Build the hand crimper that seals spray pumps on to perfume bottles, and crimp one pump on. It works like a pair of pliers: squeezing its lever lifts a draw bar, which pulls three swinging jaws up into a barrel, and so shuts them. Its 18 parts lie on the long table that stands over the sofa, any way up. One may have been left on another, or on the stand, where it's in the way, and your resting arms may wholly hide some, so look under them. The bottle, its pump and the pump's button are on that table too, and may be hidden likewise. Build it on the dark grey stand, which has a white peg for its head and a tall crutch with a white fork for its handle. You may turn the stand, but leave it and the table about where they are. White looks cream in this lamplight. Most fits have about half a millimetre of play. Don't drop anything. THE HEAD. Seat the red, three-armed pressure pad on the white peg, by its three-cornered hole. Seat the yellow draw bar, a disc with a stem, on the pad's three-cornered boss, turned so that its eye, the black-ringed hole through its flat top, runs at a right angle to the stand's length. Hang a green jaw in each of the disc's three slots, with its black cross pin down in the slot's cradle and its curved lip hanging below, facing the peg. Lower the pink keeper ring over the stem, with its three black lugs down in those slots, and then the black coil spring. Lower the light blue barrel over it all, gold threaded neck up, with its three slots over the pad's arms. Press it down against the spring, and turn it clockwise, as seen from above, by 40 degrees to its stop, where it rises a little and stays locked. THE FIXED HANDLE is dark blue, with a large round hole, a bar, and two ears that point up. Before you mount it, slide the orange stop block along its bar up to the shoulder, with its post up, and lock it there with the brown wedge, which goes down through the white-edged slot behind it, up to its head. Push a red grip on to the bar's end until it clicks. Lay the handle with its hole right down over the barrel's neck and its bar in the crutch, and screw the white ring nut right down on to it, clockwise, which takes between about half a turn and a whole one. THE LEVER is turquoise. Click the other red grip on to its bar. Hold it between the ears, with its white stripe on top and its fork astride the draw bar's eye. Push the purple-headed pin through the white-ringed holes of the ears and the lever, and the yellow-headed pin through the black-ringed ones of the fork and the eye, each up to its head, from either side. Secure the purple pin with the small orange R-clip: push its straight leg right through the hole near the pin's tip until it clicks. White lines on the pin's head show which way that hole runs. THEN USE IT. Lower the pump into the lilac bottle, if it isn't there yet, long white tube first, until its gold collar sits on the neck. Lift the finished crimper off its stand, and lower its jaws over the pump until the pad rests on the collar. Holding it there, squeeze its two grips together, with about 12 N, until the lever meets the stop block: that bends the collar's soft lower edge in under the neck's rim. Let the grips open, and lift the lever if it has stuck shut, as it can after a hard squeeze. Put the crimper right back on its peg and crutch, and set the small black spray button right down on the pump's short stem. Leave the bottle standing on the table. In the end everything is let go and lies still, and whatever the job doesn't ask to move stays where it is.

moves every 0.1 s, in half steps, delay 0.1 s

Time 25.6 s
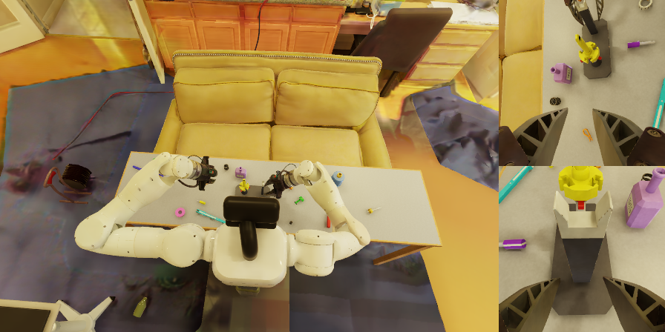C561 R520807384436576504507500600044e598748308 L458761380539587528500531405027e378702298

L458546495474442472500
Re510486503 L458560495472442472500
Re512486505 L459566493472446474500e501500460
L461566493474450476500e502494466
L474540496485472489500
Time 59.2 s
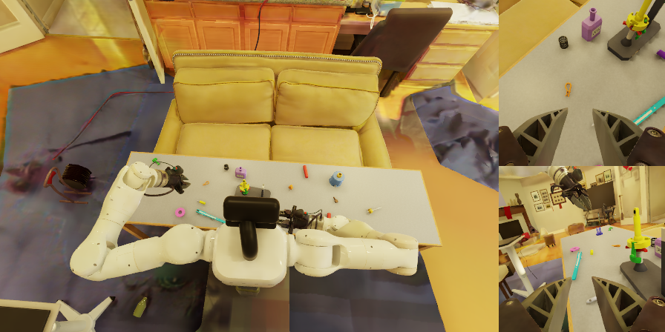C561 R529789342406516529532526591021e619709285 L426776381547583530554500416027e379706280

R698562487466560474500e497408480
R699550475470552468500e492408499
R695536471474546466500e487410513
R688520469478540465500e484418527
R676508470480532463500e480426537
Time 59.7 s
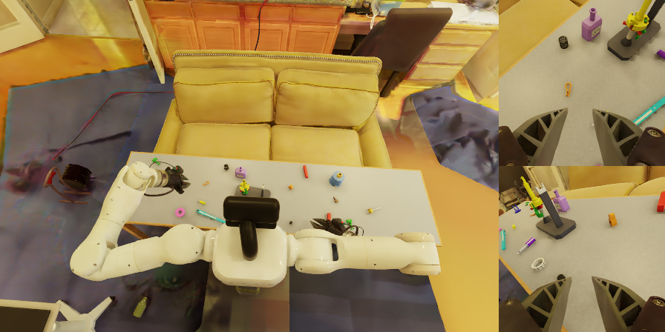C561 R580801339438549562578531554021e618686282 L426776381547583530554500416027e379706280

R661496475484526463500e479436545
R641488481486522467500e479448549
R621484486488516471500e479460549
R604480493492512474500e481468545
R584482498493508478500e483478541
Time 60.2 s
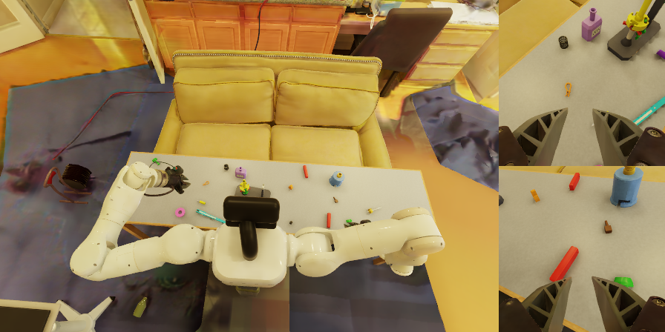C561 R618799335470570565594511532021e612671293 L426776381547583530554500416027e379706280

R564484500495506482500e484482535
R546488503497504486500e488488527
R526494500497502492500e493494515
R510498501e496498506
R504500500
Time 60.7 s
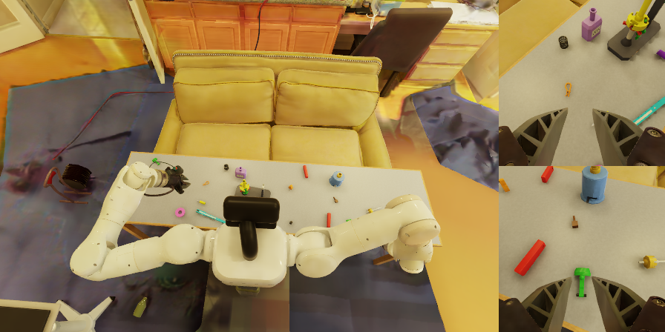C561 R630796335482575563596501527021e610668300 L426776381547583530554500416027e379706280

hold
hold
hold
R502520500500500498517
R502540500500500498517
R498544500500500502509e522530468
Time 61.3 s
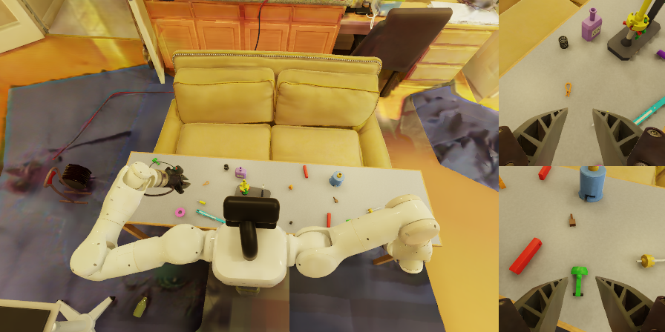C561 R631798335483576563596499527032e610669300 L426776381547583530554500416027e379706280

R500536500e519524461
R502526506
R502516502
R500514502
R500516500e506510474
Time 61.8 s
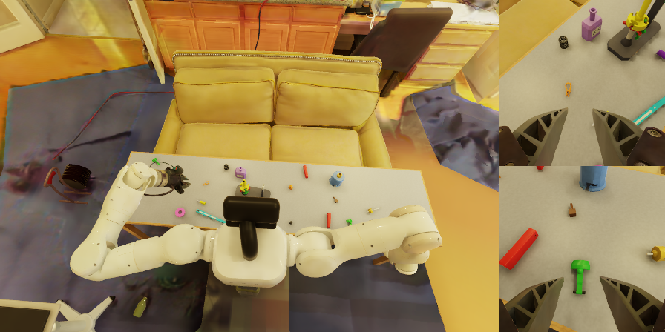C561 R630805335482575563596500527037e614675295 L426776381547583530554500416027e379706280

R498518498e508510469
R502512504
R502514500
R502514500
R500512500
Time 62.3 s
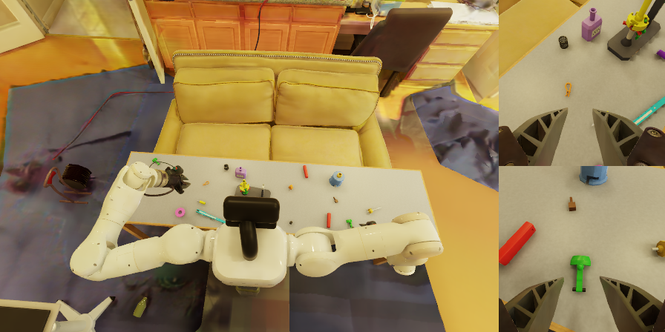C561 R630809335482575563596500527037e615678291 L426776381547583530554500416027e379706280

R500508500e503504486
Re501502486
hold
hold
hold
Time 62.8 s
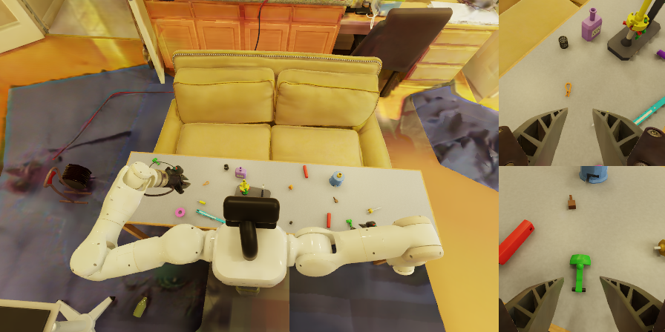C561 R630810335482575563596500527037e616679289 L426776381547583530554500416027e379706280

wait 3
R497514508500504500489
R493524515500508500489
R487522519500508500493
R487518513500506502500
R489514511
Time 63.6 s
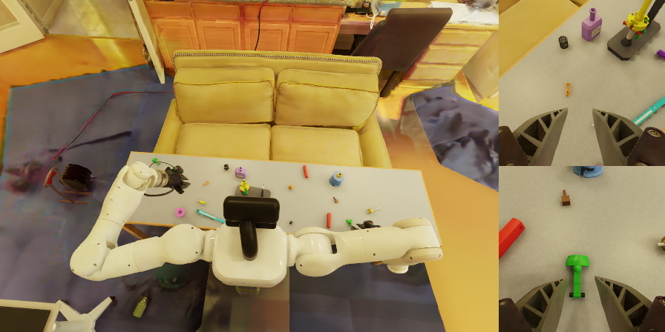C561 R630815337486576564597500522027e617681289 L426776381547583530554500416027e379706280

R495514508
R499510510500502498500
R497510510
R493510509
R495512508
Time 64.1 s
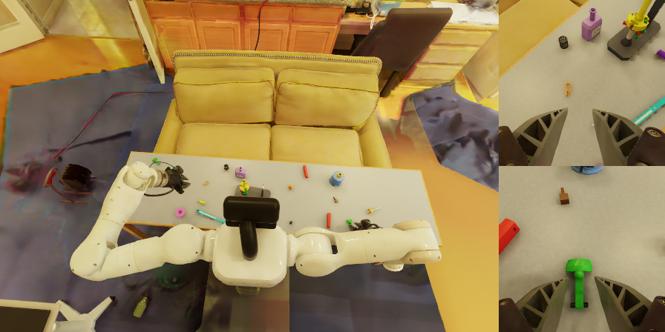C561 R629818340487576564598499521026e617684288 L426776381547583530554500416027e379706280

R498506504
hold
R500500500500500500473
R500500500500500500473
R500500500500500500487
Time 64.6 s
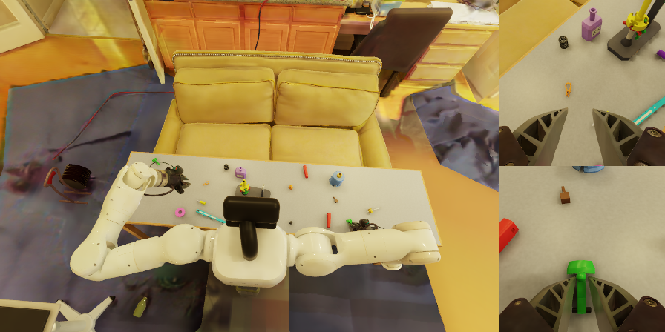C561 R628819341487576564598500521010e618684288 L426776381547583530554500416027e379706280

R500500500500500500493
R500500500500500500493
R500500500500500500493
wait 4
R494470502
R488442505
R451426521500496502493
R416424534500492502493
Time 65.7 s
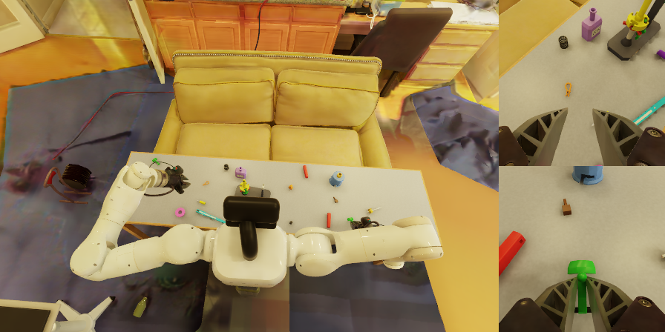C561 R626811342487576564598499521007e615678290 L426776381547583530554500416027e379706280

R391438547500490502493
R377456552500490502493
R365476555502488502493
R365490555502488502493
R363496555502488504493
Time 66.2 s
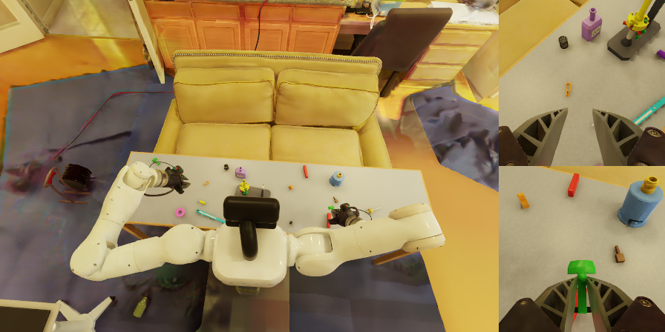C561 R599800354482576562596499529007e609665294 L426776381547583530554500416027e379706280

R363496557502486504493
R363500557502486504493
R363504557502488504493
R371516553502490504493
R381526552504490504493
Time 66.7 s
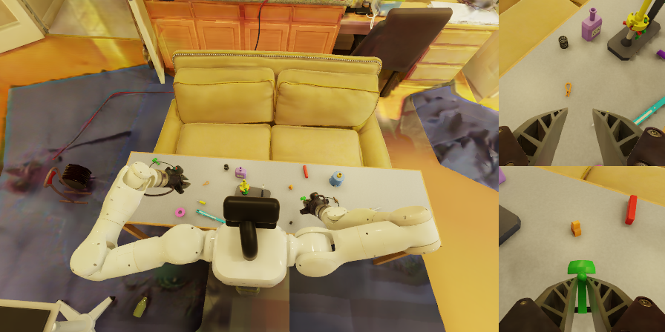C561 R566802367475576560592499539007e614678293 L426776381547583530554500416027e379706280

R420538537504494504493
R462542527
R489550513
R496550506
R500530504
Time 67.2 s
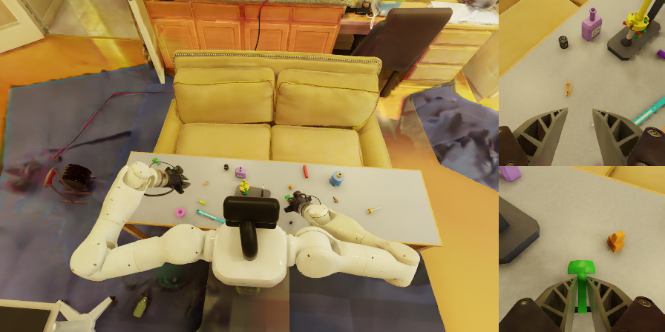C561 R552815373472574561591500542007e618716278 L426776381547583530554500416027e379706280

R500508500
hold
hold
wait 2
R498504500
R498508500
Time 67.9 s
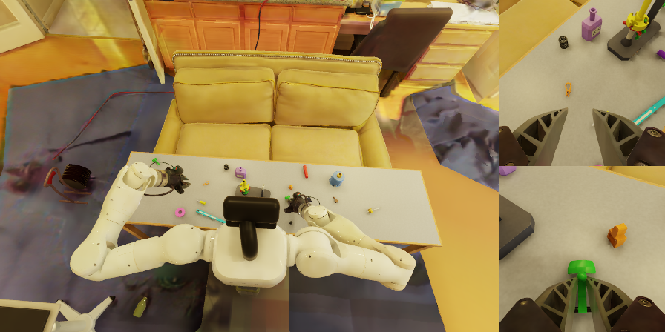C561 R552816373472575561591500542007e617721276 L426776381547583530554500416027e379706280

R500510500
R500508500
R500506500
R500506500
R500506500
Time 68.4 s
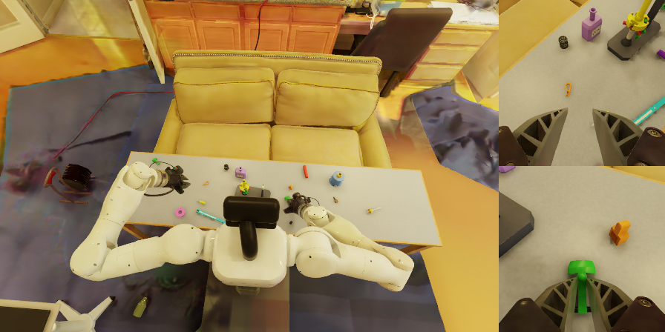C561 R552818373472574561591500542007e616723276 L426776381547583530554500416027e379706280

R500508500
R500504500
R502504498
R500500500
hold
hold
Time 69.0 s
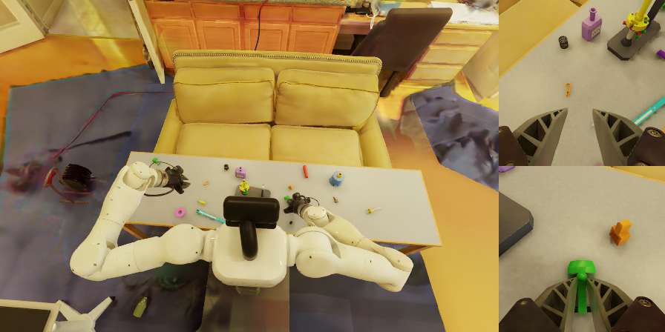C561 R551818374472574561591500542007e616723275 L426776381547583530554500416027e379706280

hold
R500500500500500500515
R500500500500500500515
R500500500500500500511
hold
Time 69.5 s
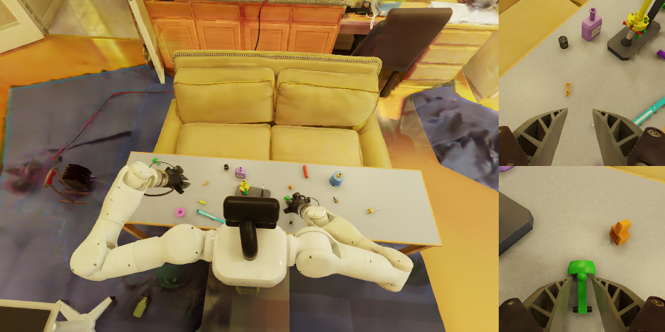C561 R551818374472574561591500542020e616722276 L426776381547583530554500416027e379706280

hold
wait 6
R509476481
R517452461
R512434465493516513517
R502430472484530527517
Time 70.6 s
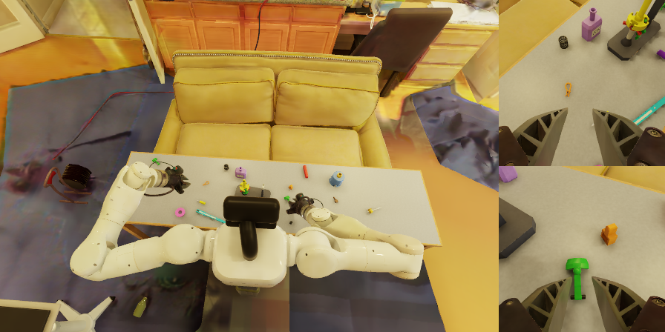C561 R554809369472573562593507535028e618701285 L426776381547583530554500416027e379706280

R505428486482538531509
R502426494482544535500
R498434500484546537500
R498446502485546539500
R498464502483548539500
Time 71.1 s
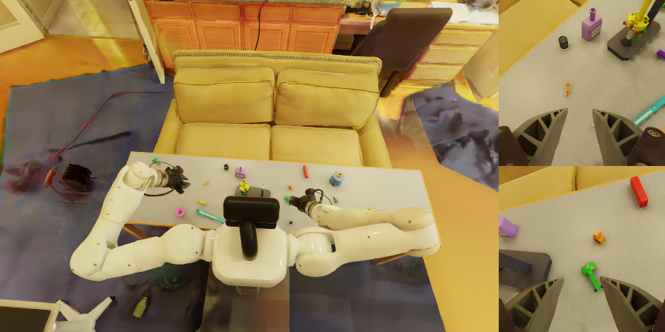C561 R554793367472575560591542491037e614675293 L426776381547583530554500416027e379706280

R500476502482548537500
R498486502483546539500
R498494502483548539500
R500498504483548539500
R500498504483548539500
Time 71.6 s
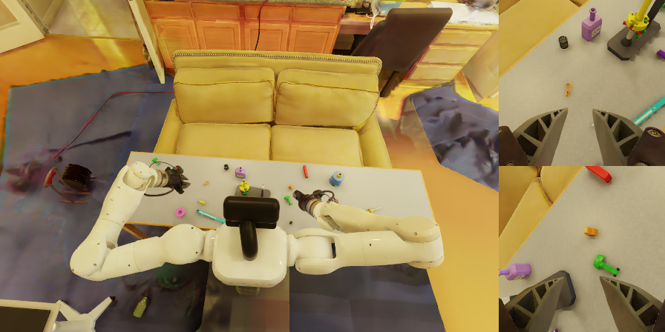C561 R555790367472575560556563446037e614675284 L426776381547583530554500416027e379706280

R502500504482548537500
R500498504484548537500
R502498504485548539500
R500500502483550539500
R492498503479556547500e478712345
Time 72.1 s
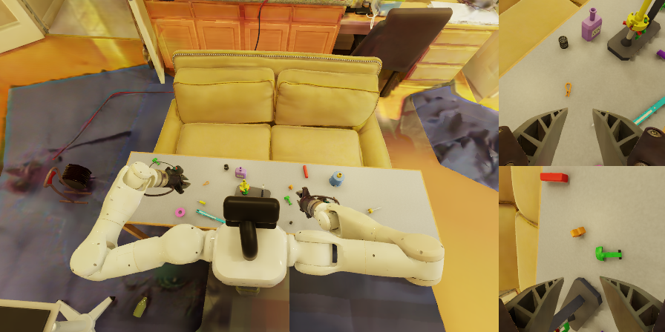C561 R558790367475576560512564425037e615686272 L426776381547583530554500416027e379706280

R476500504474566560500e443762341
R454504505473574574500e414796353
R423508511472582590500e385820375
R387524520475586604500e364830407
R354538530477584612500e344820444
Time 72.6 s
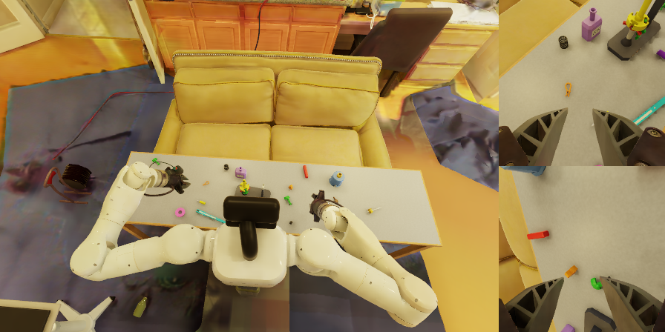C561 R575793363490580559469554421037e604711250 L426776381547583530554500416027e379706280

R340556541481580611500e332790479
R351566546485572601500e330734505
R396566537487558575500e353654516
R465566516487544545500
R502542502491524519500
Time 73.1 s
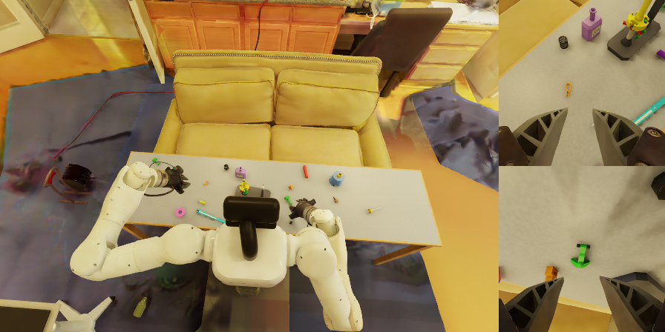C561 R555807367472575559413506451037e577751243 L426776381547583530554500416027e379706280

R502516500496508506500e478512501
R504502500e490506501
R504502500
R504502500
hold
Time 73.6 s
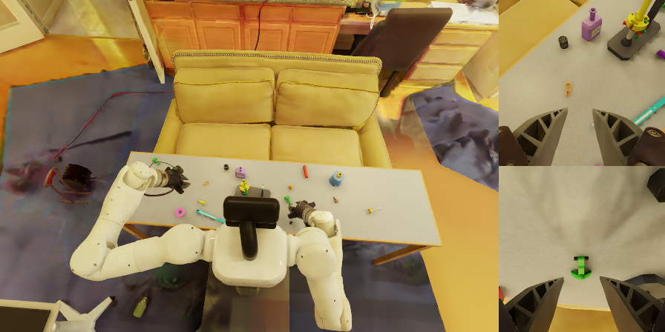C561 R555811368472575559409499457037e571755244 L426776381547583530554500416027e379706280

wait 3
R495514510500498498489
R489524519500494498489
R487522519500494500493
R493518515e467526520
R493514513e455528517
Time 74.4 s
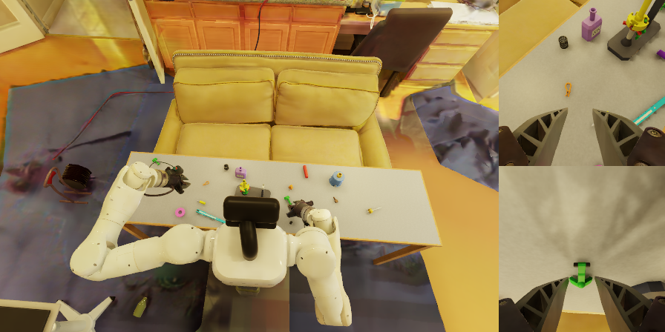C561 R554816371471576558411500455026e571758247 L426776381547583530554500416027e379706280

R493510513
R495510510
R495510508e469516512
R495508508500498500500e459520515
R493508511
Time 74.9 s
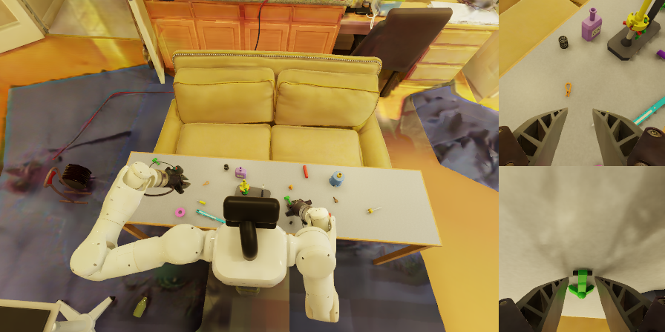C561 R552818373470576558411500454026e564762250 L426776381547583530554500416027e379706280

R499506508
R498502502
Re486504501
R498500502502500500473e486504501
R498498502502500500473
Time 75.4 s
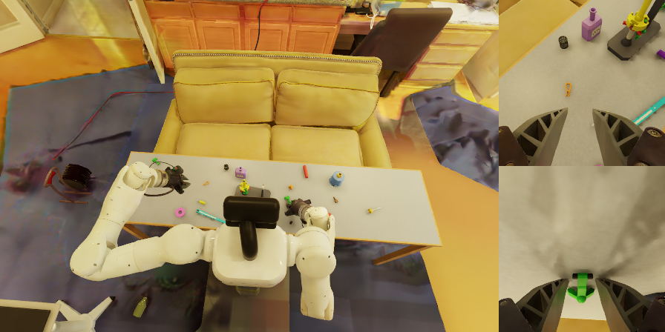C561 R552819374470576558411500454013e560764252 L426776381547583530554500416027e379706280

R500500500500500500487
R500500498500500500493
R500500500500500500493
R498500500500500500493
hold
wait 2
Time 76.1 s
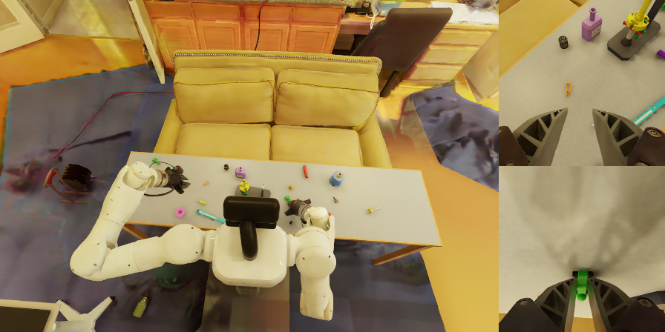C561 R552819374470576558411500454007e560764252 L426776381547583530554500416027e379706280

hold
R500474500
R500450500
R504462502
R502486502e494502502
Re490504503
R500496504
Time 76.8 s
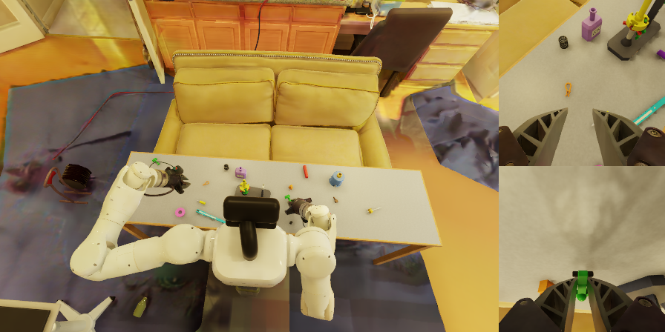C561 R552813373470576558411500454007e561764252 L426776381547583530554500416027e379706280

R502496504
hold
R507496508502498496493e504500502
R522492523507496487493e515502509
R541482543514494475493e529502516
R561468566521492460493e544502525
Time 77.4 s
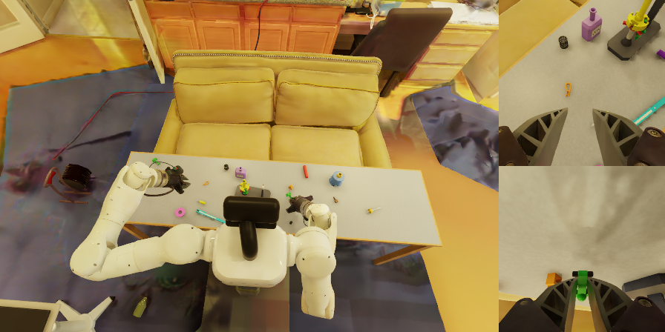C561 R555811377474575560412508453007e563764254 L426776381547583530554500416027e379706280

R574444587531488450493e556500534
R579416607538484441493e567496544
R580384621544482433493e578490553
R567344630553478426493e586480560
R545308627559474422493e590468562
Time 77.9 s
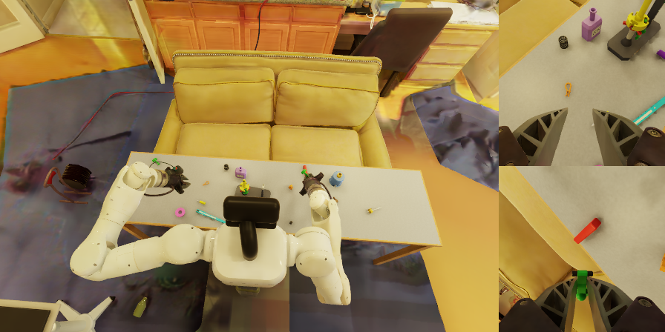C561 R575788404501556583439566456007e580762265 L426776381547583530554500416027e379706280

R512280615565470418493e593454566
R472258596568464413493e593440568
R430260563568460413493e590424564
R392276529566454411493e584410559
R363316493560448410493e575396549
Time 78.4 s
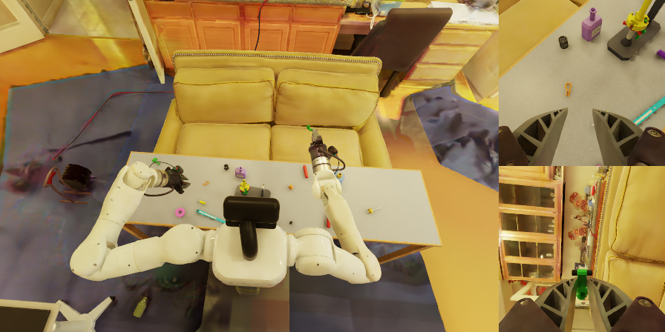C561 R568727428490495599517598506007e603746280 L426776381547583530554500416027e379706280

R351364460554446410493e567384538
R358422437544446409493e556376524
R379480422534446410493e543372511
R418528415522450412493e530370496
R460568412508456413493e517372481
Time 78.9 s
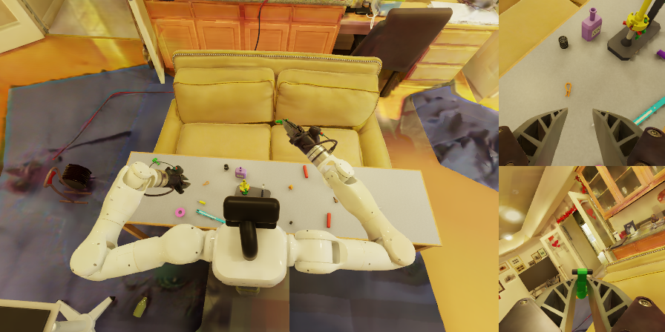C561 R531703412432490572562545564007e618716287 L426776381547583530554500416027e379706280

R508584415498464416493e504376470
R555590422491476422493e493386456
R583584426483484431493e483398453
R609570429480492437493e476412447
R622552432478500445493e470422444
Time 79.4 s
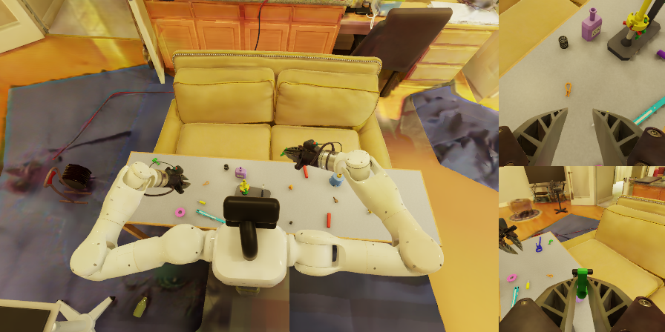C561 R542728387430554547558505581007e617685277 L426776381547583530554500416027e379706280

R622534434477508455493e468436444
R612522436478512463493e468448448
R596510443482512471493e469460454
R579502455487512479493e473470462
R558498466491510487493e480480473
